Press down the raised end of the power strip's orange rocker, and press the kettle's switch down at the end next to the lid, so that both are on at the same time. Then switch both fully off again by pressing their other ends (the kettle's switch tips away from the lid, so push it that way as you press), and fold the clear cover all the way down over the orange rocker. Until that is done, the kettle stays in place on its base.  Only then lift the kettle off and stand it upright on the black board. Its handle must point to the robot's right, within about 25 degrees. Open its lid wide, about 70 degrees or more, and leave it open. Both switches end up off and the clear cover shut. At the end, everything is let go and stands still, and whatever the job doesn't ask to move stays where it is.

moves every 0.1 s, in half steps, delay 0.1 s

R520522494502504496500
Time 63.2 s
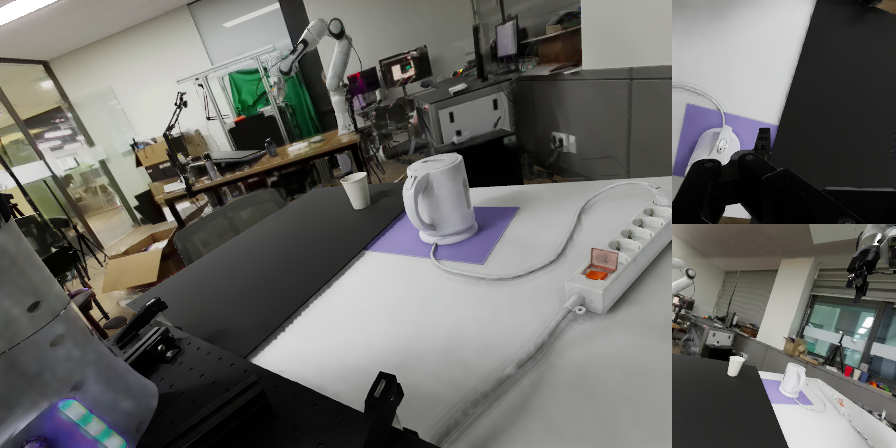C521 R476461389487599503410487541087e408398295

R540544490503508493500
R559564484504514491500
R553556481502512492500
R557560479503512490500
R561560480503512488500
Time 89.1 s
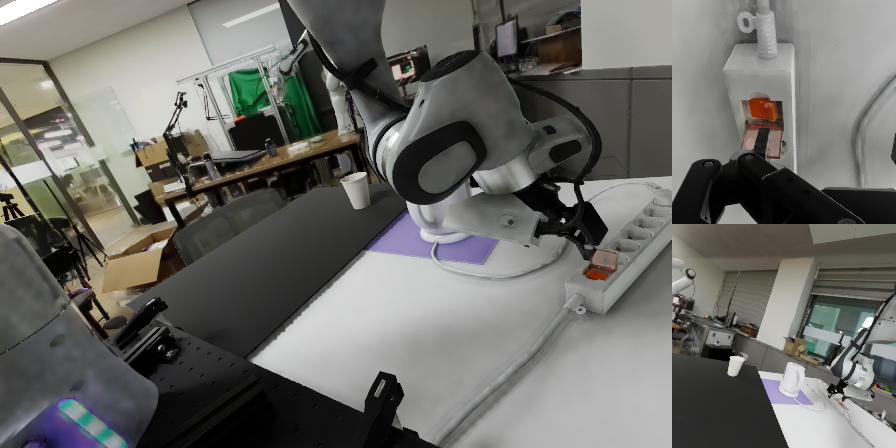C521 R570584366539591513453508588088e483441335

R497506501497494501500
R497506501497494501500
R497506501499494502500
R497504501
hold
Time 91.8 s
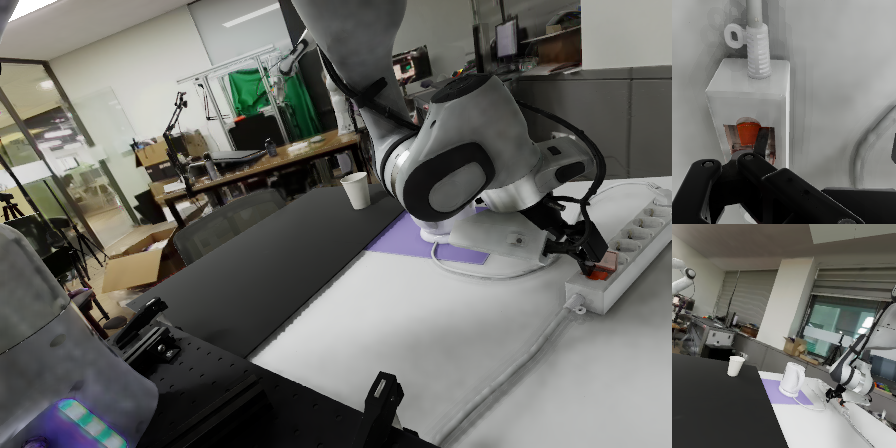C521 R569591367537592514449507586088e486447334

R505506498
R503506499
R501506498
R501506498
R499506497
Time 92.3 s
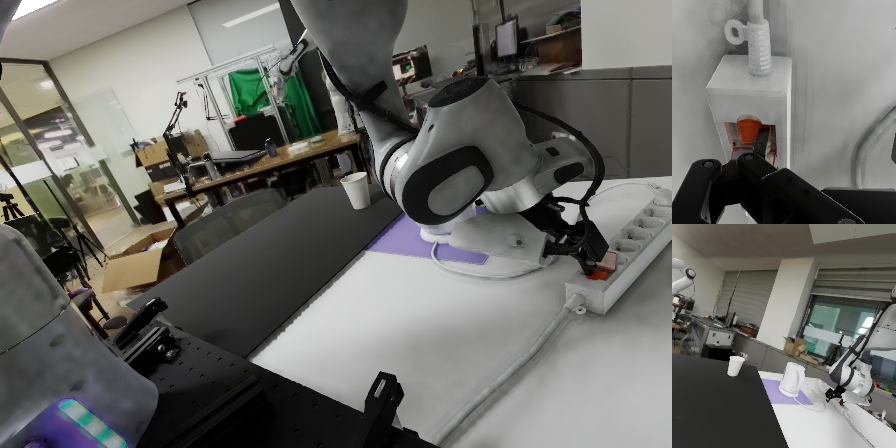C521 R570591367539591514449508586088e486447335

R499506497
R499506497
R499506497
R499506497
R498476495
R495444491
R507420495
R515398501498500504500
R529408514497500507500
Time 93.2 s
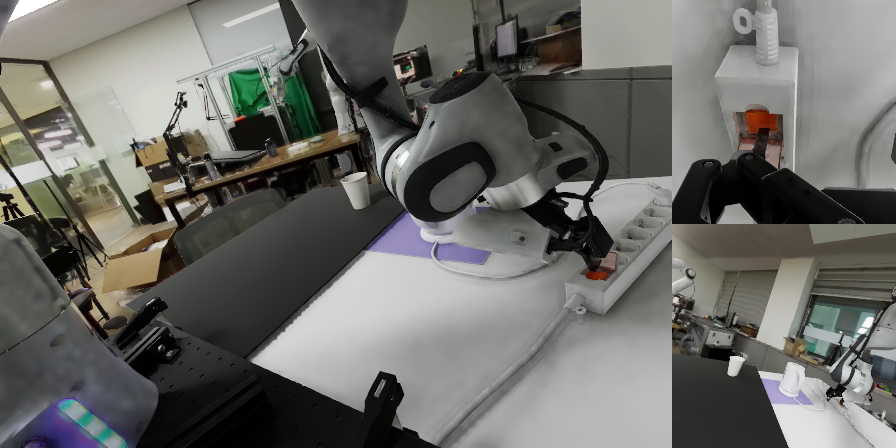C521 R573587367540590515450509586088e485446334

R536426522496500509500
R540448528496500509500
R527466526497502505500
R518486522497504505500
R514502518498504504500
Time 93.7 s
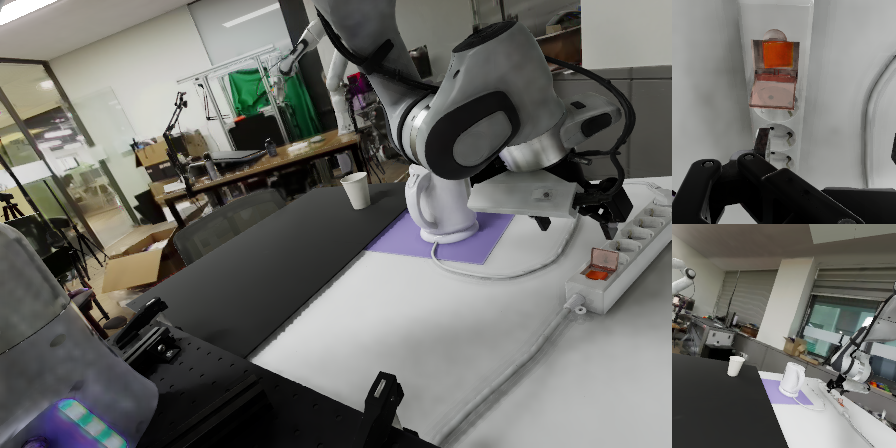C521 R579580369537592514447508584088e483443335

R513512515498506504500
R511508514498506504500
R507504512498506504500
R504500511499506502500
R500498509
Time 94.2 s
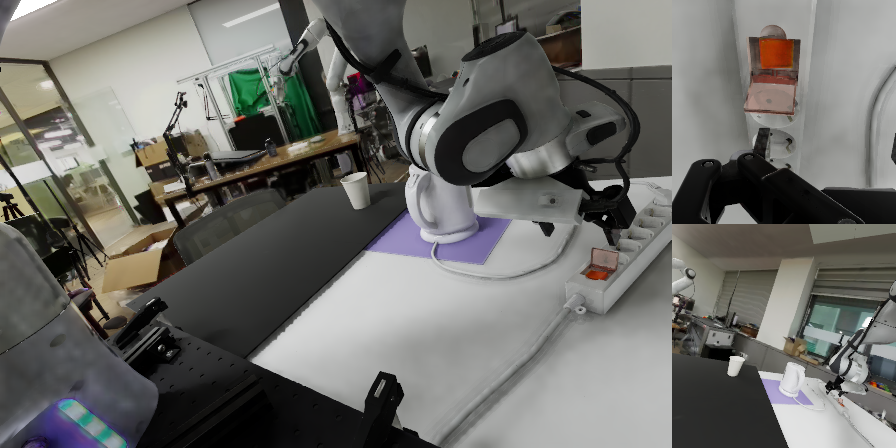C521 R581584370536592514447508584088e485446337

R498500508
R498500508
R500496509
R502488510
R504482511
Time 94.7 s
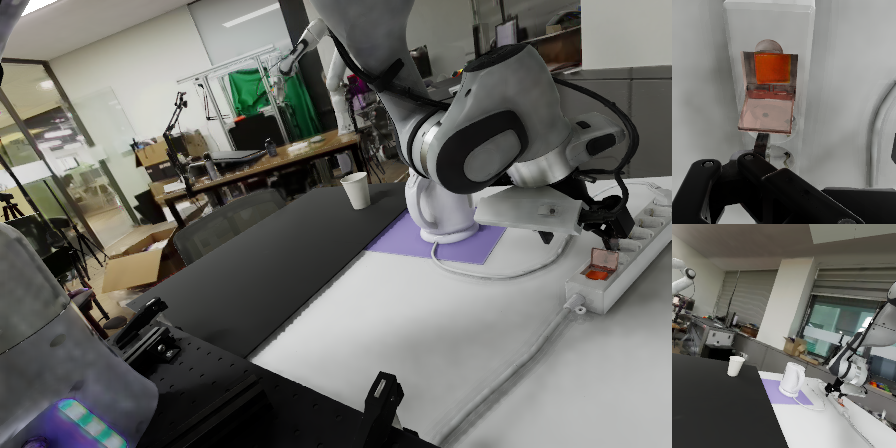C521 R580588370535593513447508584088e485448337

R506480512
R504478511
R504480511
R503480508
R499484506
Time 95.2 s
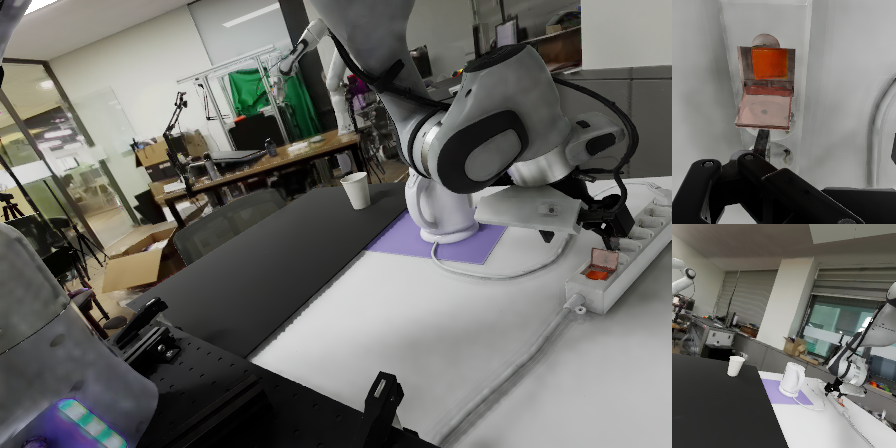C521 R581587371536592513448508585088e485448338

R497486501
R495490497
R494494495
R492498494
R489500495
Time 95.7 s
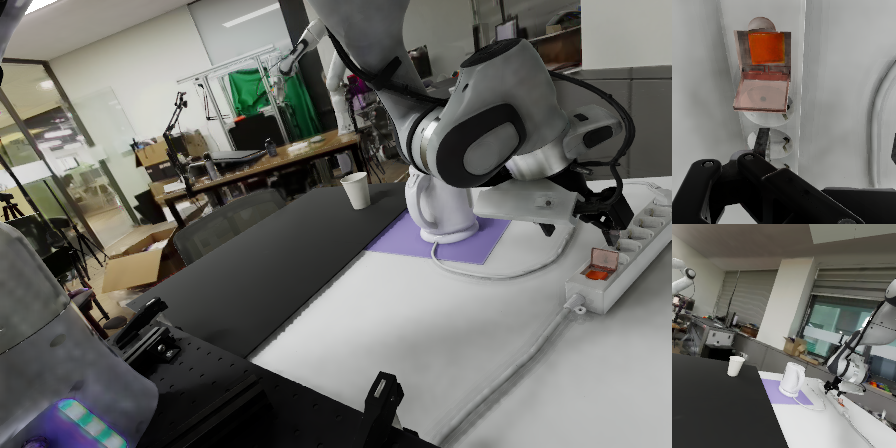C521 R582585371537592513450509586088e484448339

R490502497
R492502498
R496500500
hold
hold
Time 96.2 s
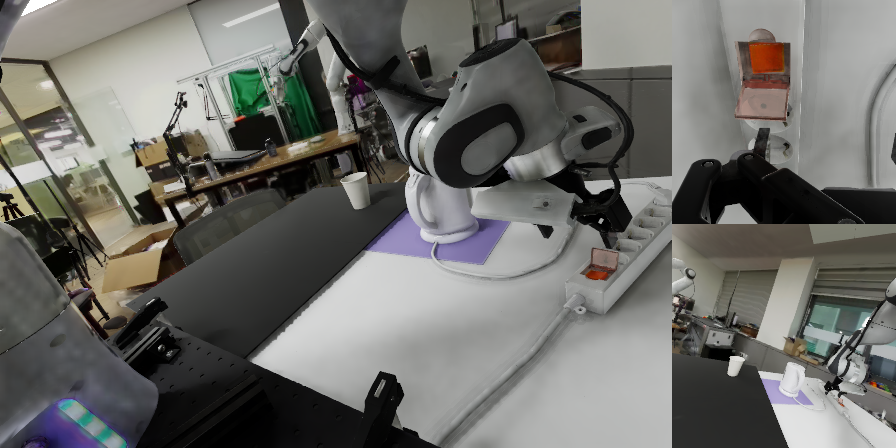C521 R580585371536593512450508586088e484447339

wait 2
R492502494
R481504489
R473504483
R470504479
R470502479
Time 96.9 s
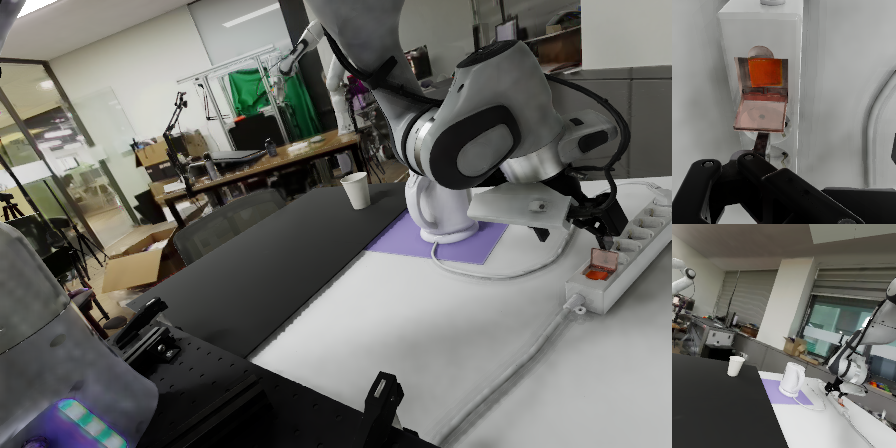C521 R577586369534593511449508586088e484446339

R472504480
R476506482
R479508483
R487504489
R493506492
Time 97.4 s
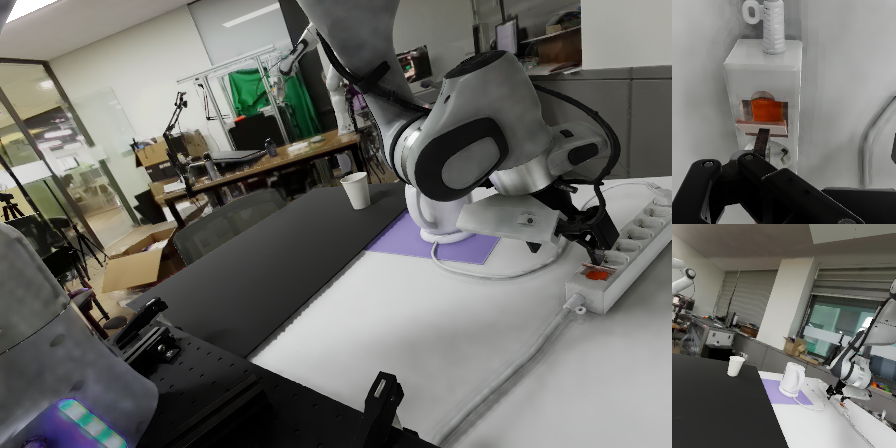C521 R572588366534593511449508586088e484445337

R497508496
R499508497
R503512499
R504516500503498495500
R506518501503498495500
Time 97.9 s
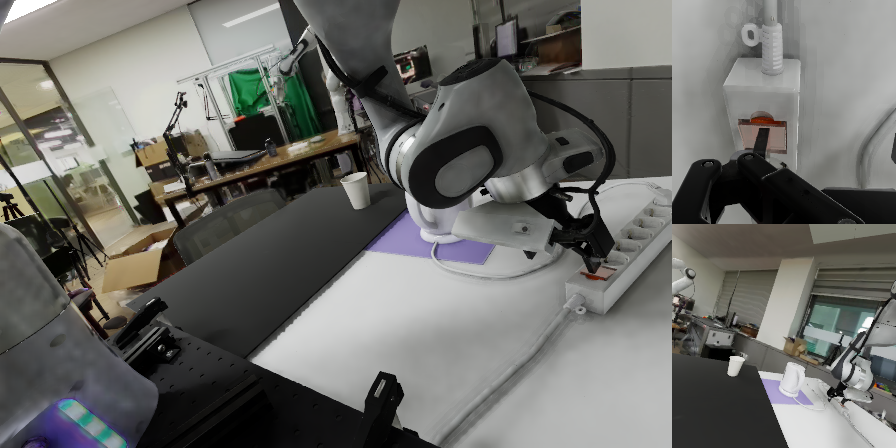C521 R570589365533594511449508586088e484445336

R510516503503498495500
R513514502503500495500
R514512502503500493500
R514510502503500493500
R514510502503500493500
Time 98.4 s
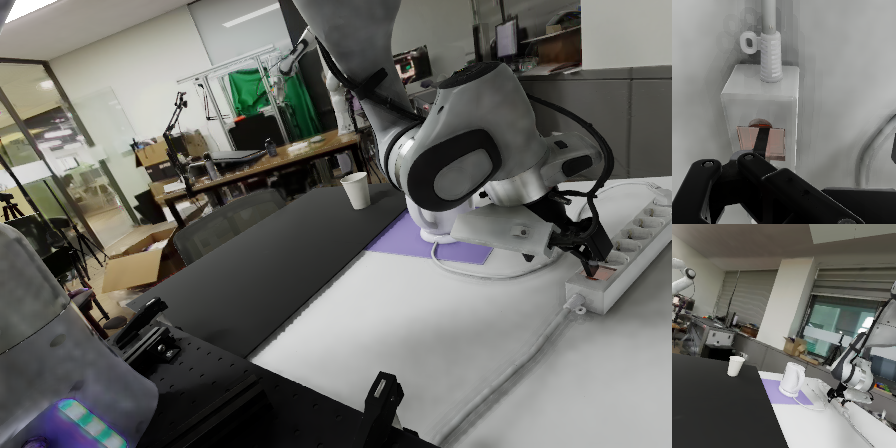C521 R569590364533594511449508586088e484445336

R514510502503500495500
R512510503
R510508503
R509506504
R507506503
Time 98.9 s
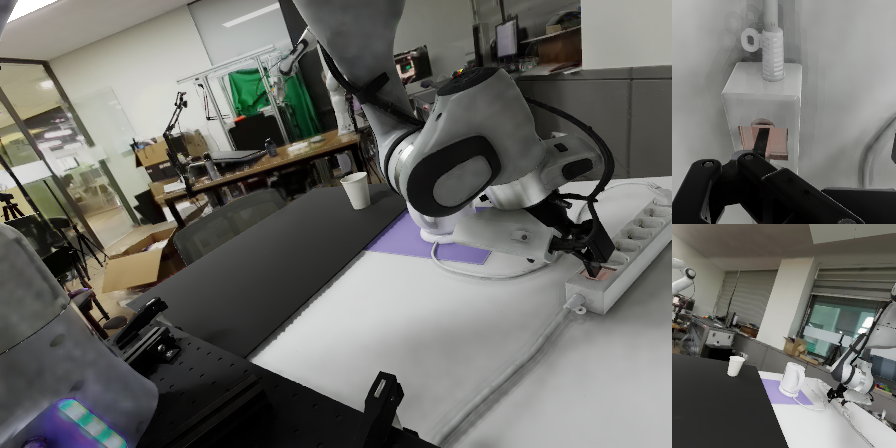C521 R570591364536593512450508586088e485446335

R504506502
R501506503
R497506501
R496506500
R496506500
